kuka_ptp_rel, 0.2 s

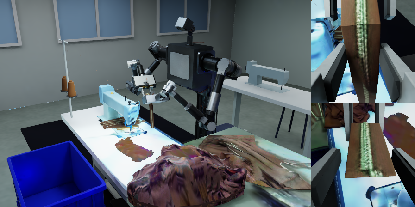R joints 140 -91 -119 -103 55 98 -13, 393 49 272, 19 72 -67, 97 -26 -1, 44. L joints -114 -83 114 -114 -78 95 45, 402 92 253, -23 -86 -46, -96 26 0, 25. Camera 1343 1538 869, -53 -78 -34, -83 56 0

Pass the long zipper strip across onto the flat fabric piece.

R: GRIP(44.2)
L: GRIP(16.8)
